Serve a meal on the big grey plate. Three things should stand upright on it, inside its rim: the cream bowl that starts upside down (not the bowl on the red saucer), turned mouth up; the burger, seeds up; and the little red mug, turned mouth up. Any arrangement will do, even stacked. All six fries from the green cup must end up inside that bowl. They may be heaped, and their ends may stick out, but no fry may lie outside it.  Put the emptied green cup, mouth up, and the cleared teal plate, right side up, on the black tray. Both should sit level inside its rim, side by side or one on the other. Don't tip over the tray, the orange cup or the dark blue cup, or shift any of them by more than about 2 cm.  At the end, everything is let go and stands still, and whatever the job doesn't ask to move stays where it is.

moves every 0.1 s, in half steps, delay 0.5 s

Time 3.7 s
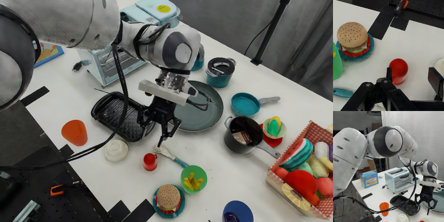C554 R489648329467566432409496541057e440538306

R512498500492498497500
R510494500492500497500
R510490500492500497500
R510488500495500495500
R510490500495500495500
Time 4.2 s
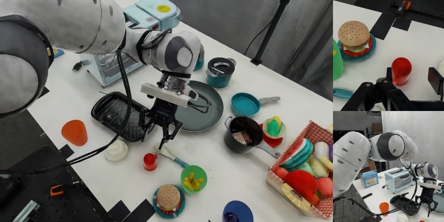C554 R490650329467563430409497541057e441541308

R508492499
R504494501
hold
hold
hold
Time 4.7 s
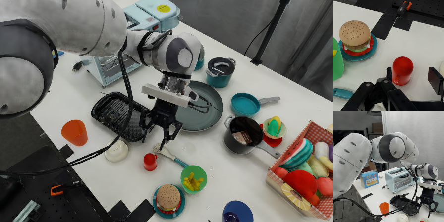C554 R491650329467562429409498540057e442543309

hold
hold
hold
hold
hold
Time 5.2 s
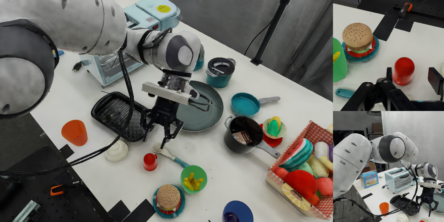C554 R491650329468561428409500540057e442544309

R496514491
R491526482
R487542473
R485552469
R485554469
R490542476
R491534480
R493530484
R493528484
R493526484
